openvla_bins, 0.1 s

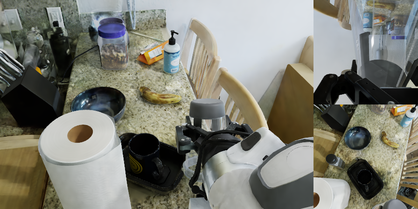R 105 33 561, -4 -41 91, -100 3 -3, 77. Camera 628, 0 -77 -63

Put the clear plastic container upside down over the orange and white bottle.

130 133 124 143 126 128 106
